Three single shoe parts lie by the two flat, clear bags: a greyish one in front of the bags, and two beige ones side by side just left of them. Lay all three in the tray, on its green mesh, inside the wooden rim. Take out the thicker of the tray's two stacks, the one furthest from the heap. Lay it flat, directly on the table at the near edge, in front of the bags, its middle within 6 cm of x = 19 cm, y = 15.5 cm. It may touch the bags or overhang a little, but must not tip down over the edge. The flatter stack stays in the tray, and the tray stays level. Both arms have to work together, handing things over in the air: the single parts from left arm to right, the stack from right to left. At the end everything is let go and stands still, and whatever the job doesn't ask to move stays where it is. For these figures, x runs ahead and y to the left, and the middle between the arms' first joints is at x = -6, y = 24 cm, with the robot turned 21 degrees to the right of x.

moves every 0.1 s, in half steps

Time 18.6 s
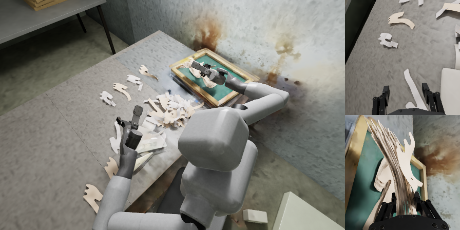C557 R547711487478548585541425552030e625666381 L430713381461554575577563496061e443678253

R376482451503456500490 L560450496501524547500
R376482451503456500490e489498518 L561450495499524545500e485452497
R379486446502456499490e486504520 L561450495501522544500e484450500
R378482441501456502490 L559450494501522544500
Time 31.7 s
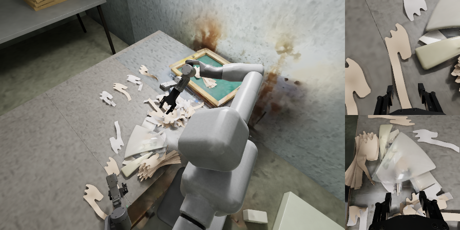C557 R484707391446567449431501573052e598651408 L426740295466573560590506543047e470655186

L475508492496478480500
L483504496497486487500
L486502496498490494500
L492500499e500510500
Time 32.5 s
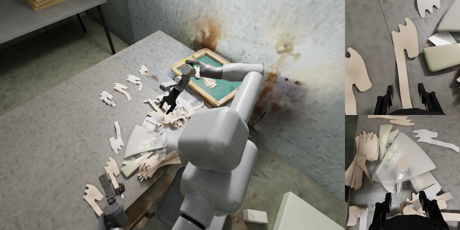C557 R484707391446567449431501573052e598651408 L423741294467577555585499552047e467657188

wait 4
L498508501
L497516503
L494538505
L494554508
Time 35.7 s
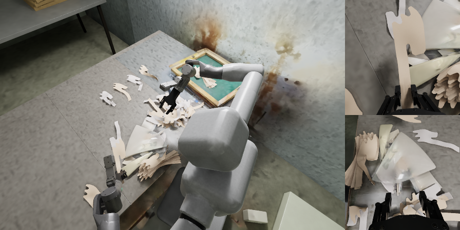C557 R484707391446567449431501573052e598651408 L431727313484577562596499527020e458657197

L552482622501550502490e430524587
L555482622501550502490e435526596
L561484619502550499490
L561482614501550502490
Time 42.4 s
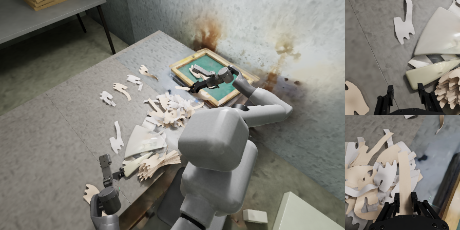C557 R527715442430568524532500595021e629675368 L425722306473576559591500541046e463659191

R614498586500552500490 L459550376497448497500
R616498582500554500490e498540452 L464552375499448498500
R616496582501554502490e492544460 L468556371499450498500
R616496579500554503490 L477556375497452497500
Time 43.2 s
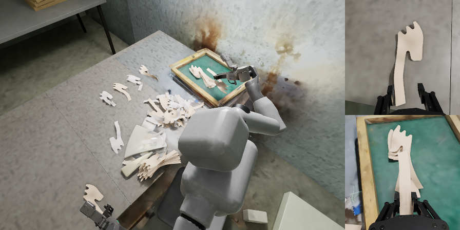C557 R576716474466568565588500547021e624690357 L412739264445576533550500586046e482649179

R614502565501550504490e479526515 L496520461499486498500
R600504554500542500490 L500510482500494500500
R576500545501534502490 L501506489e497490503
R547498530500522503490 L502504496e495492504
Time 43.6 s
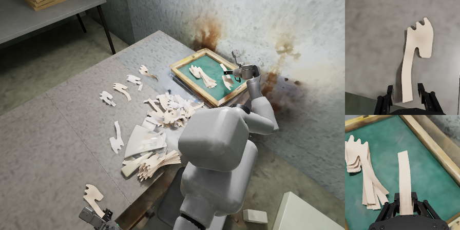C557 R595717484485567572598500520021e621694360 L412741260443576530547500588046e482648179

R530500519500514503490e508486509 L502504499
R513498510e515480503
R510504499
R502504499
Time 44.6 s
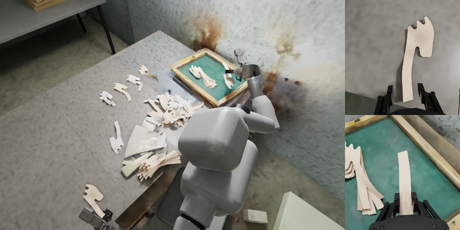C557 R598717486488567573599501516021e621692362 L412741260443577530546500589046e482648179

R501520510 L501510502
R501542526e510478512 L503526503
R501560538e510474523 L504538502
R507586542 L504546502
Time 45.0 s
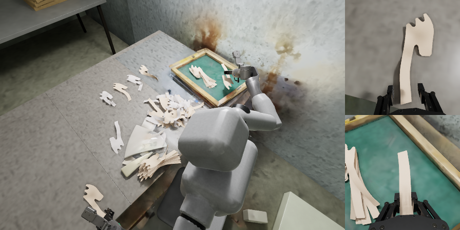C557 R598726492488567574599501516021e622690365 L412746261443576531547499588046e479650180

R505598543 L500546500
R501590526 L500540500
R499576508 L500532497
R497552500 L500522497
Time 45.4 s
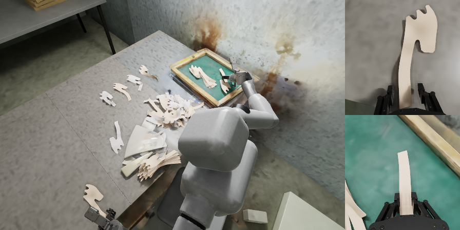C557 R599742497488567573599500516021e620690369 L412753261443576530546499589046e476653182

R497536500 L500518497
R497518500500500500515 L502510499500498500460
R499508498498500501515 L502504499500498500460
R498500501501500502513 L502502499500500500466
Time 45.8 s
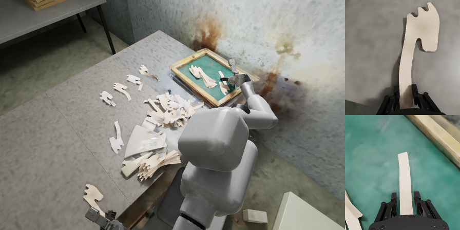C557 R598745497488568573599500516033e620691369 L412754261443576530546499589022e475654182

L502502499500500500479
L502502499500500500479
L502500499500500500479
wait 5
R500488500 L497490500
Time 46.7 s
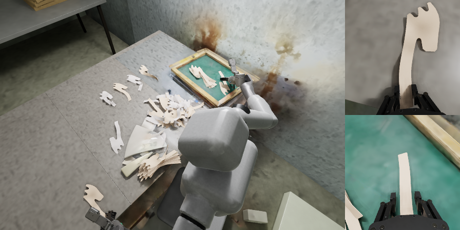C557 R598745497488567573599500516035e620691369 L412755261443576530546499589022e475654182

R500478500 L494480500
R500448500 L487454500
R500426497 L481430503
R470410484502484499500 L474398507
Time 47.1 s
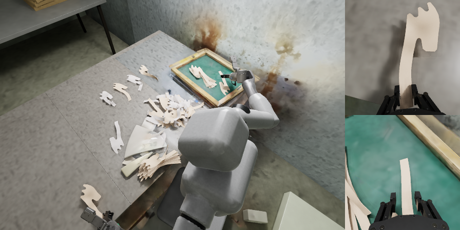C557 R597735495486567572598501518035e621689368 L411746260444578529546499589022e478651181

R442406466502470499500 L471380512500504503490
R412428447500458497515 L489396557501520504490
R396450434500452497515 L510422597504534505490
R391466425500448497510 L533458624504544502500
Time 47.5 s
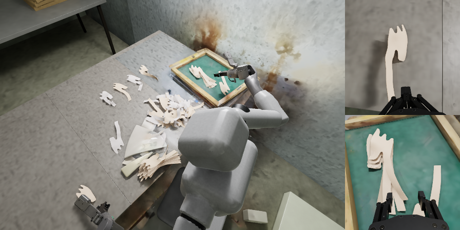C557 R577722484465567565588501547048e627681365 L411729272449577538560500580000e480650180

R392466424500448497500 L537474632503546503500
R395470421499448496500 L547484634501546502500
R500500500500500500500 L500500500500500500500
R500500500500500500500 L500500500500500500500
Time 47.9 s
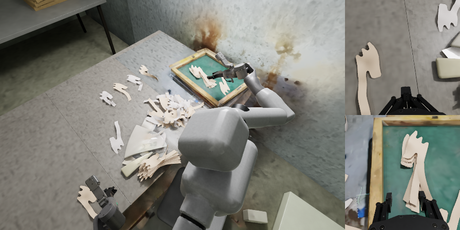C557 R565719476453567557577501563049e630675365 L416727286457577547573500569000e472655184

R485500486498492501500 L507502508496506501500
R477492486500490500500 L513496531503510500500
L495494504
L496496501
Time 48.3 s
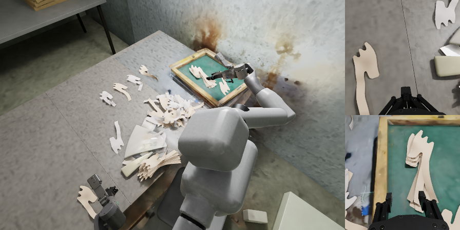C557 R563718474450567555575502566049e630675364 L418728289458577548575500566000e472655184

L497498500
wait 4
L492502491500496500540
L490506482500492500540
L481520456500484500538
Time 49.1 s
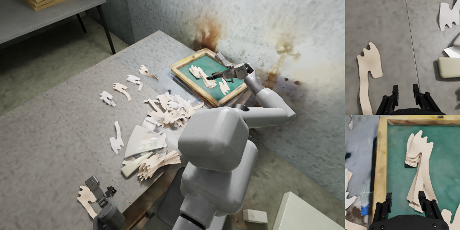C557 R563718474450567555575501566049e630675364 L416728286456576547573500569034e473654184

L475532437499480498518
L470544410499472498506
L468548396500466500500
L475548400499468498500
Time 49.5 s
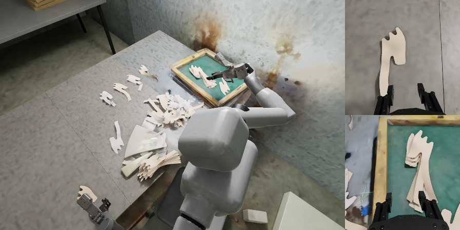C557 R563718474450567555575501566049e630675364 L409735269447576538557499582045e479650181

L479542415499474498500
L486528444499482498500
L493520461499488498500
L500510484
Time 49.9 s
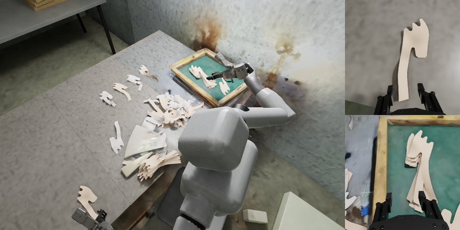C557 R563718474450567555575501566049e630675364 L406739259443576531548499588045e481648180

L502508493
L502504499
L502504499
L503504500
L503504500
hold
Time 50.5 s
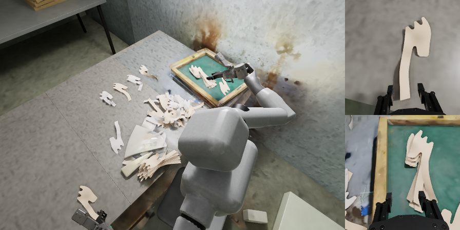C557 R563718474450567555575501566049e630675364 L406740259443576531547500588045e481648180

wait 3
L500508500
L497518500
L494540500
L492556499
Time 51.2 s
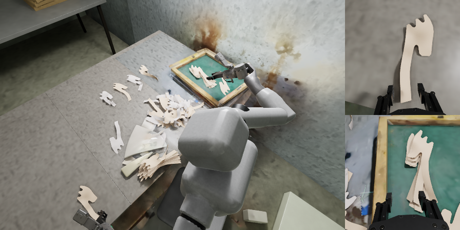C557 R563718474450567555575501566049e630675364 L405745259442576531547500588045e478650181

L496554501
L497546503
L500532503
L501526502
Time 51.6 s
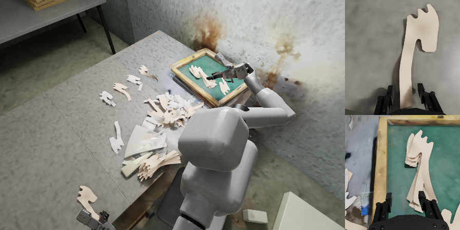C557 R563718474450567555575501566049e630675364 L404754259443576530546500589045e475654183

L500512500500500500460
L500504500500500500460
L500500500500500500467
L500500500500500500479
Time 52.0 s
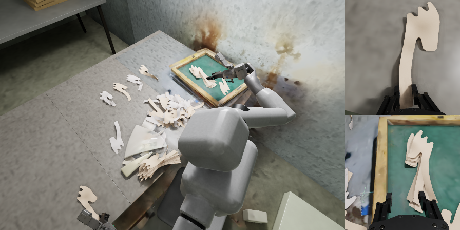C557 R563718474450567555575501566049e630674364 L404755259443576530546499589022e474655183

L500500500500500500479
L500500500500500500479
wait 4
R492498494500496500500 L500490500
R483494486500492500500 L500480500
R461486470502480499500 L498450501
R442480457502472499500 L497426503
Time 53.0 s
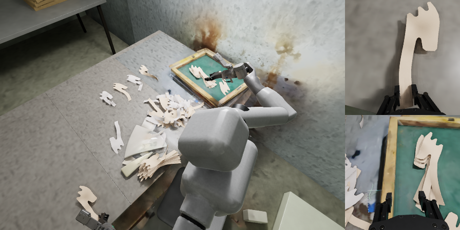C557 R558716470445567550568502573049e631672365 L405749258444577530546499589022e476652182

R421474439502462499500 L496396511501502504490
R408470427502454499500 L500378516501504504490
R401470416502448496500 L514398562503520503490
R399472413502448496500e489492533 L527430601503536503490
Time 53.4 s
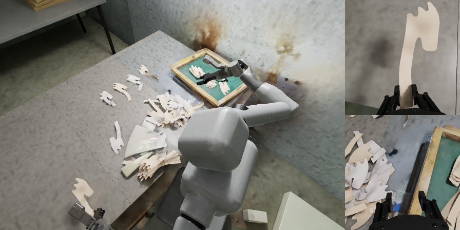C557 R539711454433568529541501591049e631667369 L407731266446577535554500584022e481649180

R398476409502446499500e483502538 L542462628501546502490
R396474407501446502500 L544476631501546502490
R402482405502448499500 L550482634503546500490
R405488402502448499500 L553482632503546500490
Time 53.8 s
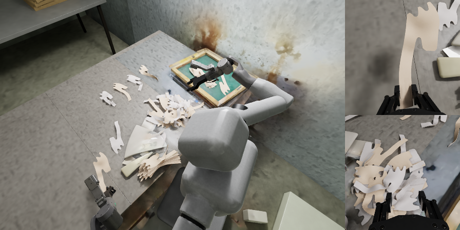C557 R519706435427568503504500600049e626665379 L417727291461577550578499562022e470656186

R408492400502446499500e464494563 L553484629501546502490
R411496397500446497500e455494568 L556484626501546502490
R410494398500446500500 L560484625503546500490
R414498397502446499500 L560482622503546500490e442558579
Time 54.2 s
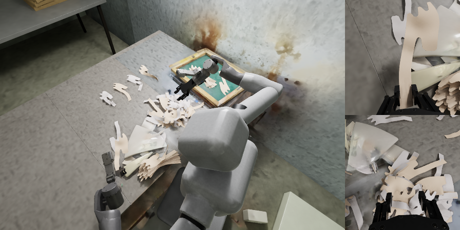C557 R501705414432569476467500594049e617661392 L429725316479577561594500533022e457665198

R424502399502448499500 L565484621501546502490e442556589
R429504403502450499500 L568486621502546499490
R442508421502458499500 L571486619502548499490
R454508434502464499500 L571484616501548502490
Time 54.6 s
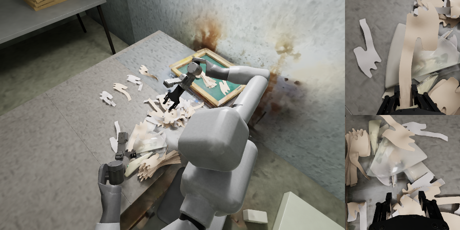C557 R488705396443569456438499579049e604654405 L444722340501576565600499500022e447673218

R469506458499476498500 L574486613500550500490
R482506473499486498500 L574486610500550500490
R494506490 L567486606501548502490
R499504496 L569486602500548503490
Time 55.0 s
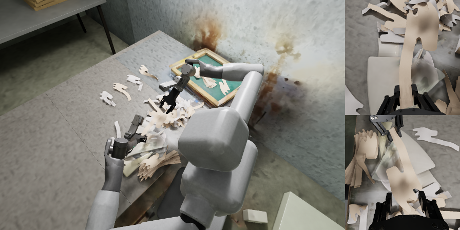C557 R484706391448570451431500573049e598651409 L459720361524576561593499464022e440669241

L556490584498538501490
L543490568498530501490
L525494544500520503490
L516494528501512502490
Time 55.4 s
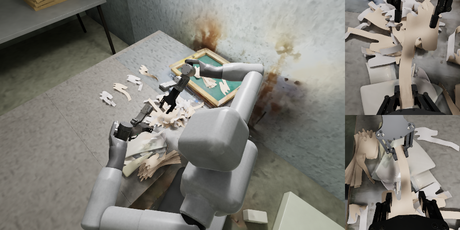C557 R484706391448570451431500573049e598651409 L468718373535576555585500447022e440664257

L505498512
L501500504
hold
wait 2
R492506494
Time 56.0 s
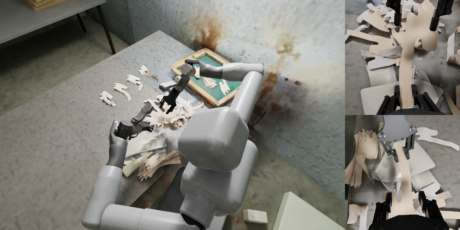C557 R484706391447569451431500573049e597650409 L469718374535576555584500446022e440664259

R485512489
R472530477502498499500
R461542470
R465550469
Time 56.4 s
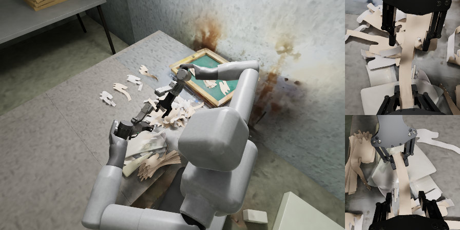C557 R477712387447570451431499573049e591648411 L468718374535576555584500446022e440664259

R472552474
R483542480
R491532487
R496516495500498497460
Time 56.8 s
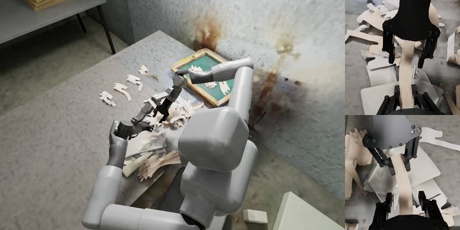C557 R474719383448570451431499572044e585647413 L468718374535576555584500446022e440664259

R500506497500498497460e491490502
R500500500500500500462
R498496501501500502478
R498496501501500502478
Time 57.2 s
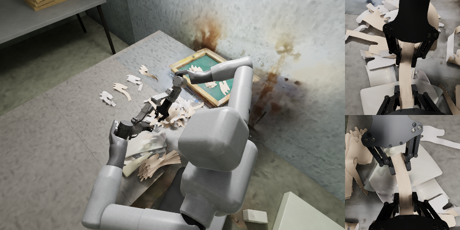C557 R474720383449571451431500572023e584646414 L469718374536576555584500446022e440664259

R498496501500500500478
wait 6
L500500500500500500517
L500500500500500500517
L499500498498500501515
hold
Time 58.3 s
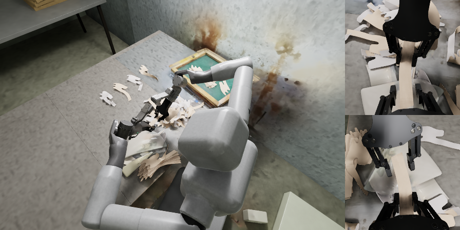C557 R474720383449570451431500572023e584646414 L468718374535576554584500446037e440664259

hold
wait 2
L499490496500502500509
L495480491500502500509
L483454483500498500506
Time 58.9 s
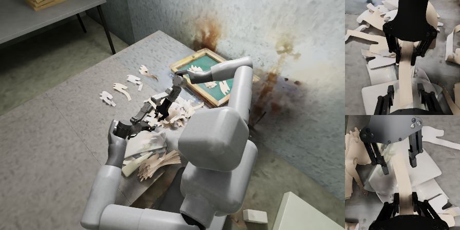C557 R474720383449570451431500572023e584646414 L468716373535577554584499445045e439662258

L476432473
R507500508500504500490 L439444484503480500500
R513500515500506500490 L402472497503462500500
R530498538500516500490 L383520508500452500500
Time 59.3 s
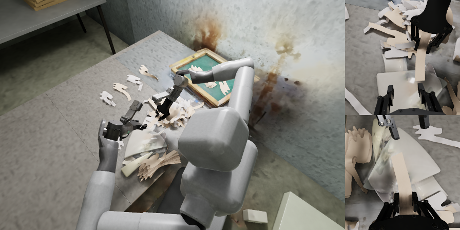C557 R476720386447571453433500574023e588648412 L453708371525576560592501461046e439661252

R544496554500524500490 L378550515499448498500
R564494577498534501490 L384576513497448497500
R576492591500538503490 L390582513500450497500
R582490601500542503490 L400590510500452497500
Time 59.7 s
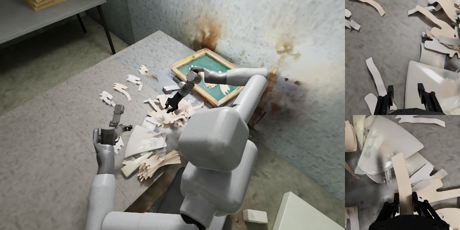C557 R489720402438571466452500588023e606656403 L428722374501576565600501497046e440671253

R585488601500544503490 L406594507500454497500
R589488603500546503490e577566415 L425584504500464497500
R593492602498544501490e561560418 L439572503500472497500
R591490599498544504490 L460548503500482497500
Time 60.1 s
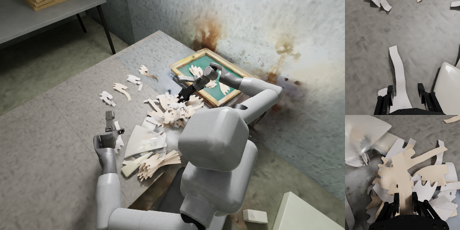C557 R508718422431571486480500598023e621666387 L413737375486576563598500521046e444680257

R595492601501544502490 L476532500499488498500
R602498597500544500490 L489512502500494500500
R605500594500542500490 L498504501
R608502594500542500490
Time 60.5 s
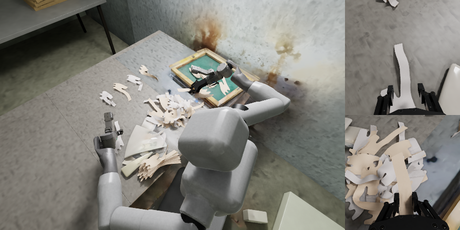C557 R527718442429570508510499600022e627670376 L411740375484576562597500524046e444681258

R608502592500542500490
R611502592500544500490e508524464
R611502589500544500490e504526470
R609500586500544503490
